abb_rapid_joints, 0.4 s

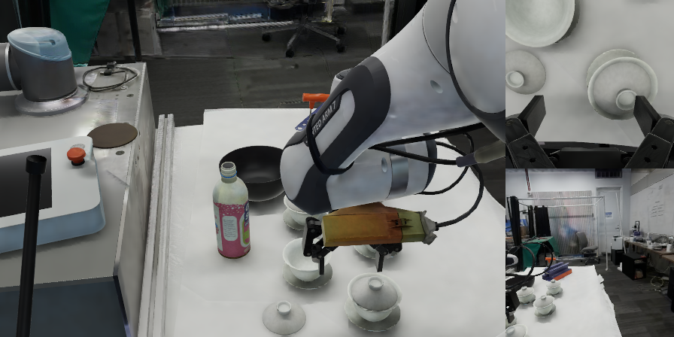R joints 3 -9 12 -153 0 145 11, 403 104 102, 2 -1 -100, 8 -100 1, 85. Camera -253 203 732, 83 6 -55, 5 -100 -4
MoveAbsJ [3.2,-9.5,11.8,-152.8,-0.4,144.7,10.7], vmax, fine, tool0;
g_MoveTo 84.8;

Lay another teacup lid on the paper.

MoveAbsJ [1.8,-11.4,8.5,-154.3,1.4,143.5,3.5], vmax, fine, tool0;
g_MoveTo 85.0;
